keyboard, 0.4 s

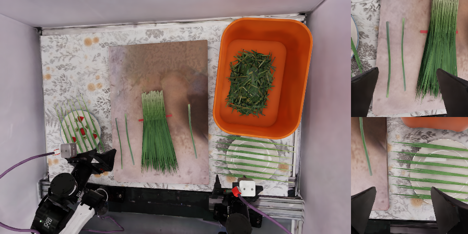R 87 687 -258, -5 68 73, 100 8 -1, 87. L -370 682 -182, 11 70 71, 95 -28 13, 88. Camera 872, -15 99 -8, 99 15 0

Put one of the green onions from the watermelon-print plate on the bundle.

R> d60 f6 s5 k2 e8 l2 L> a103 f9 w10 k1 q8 j8
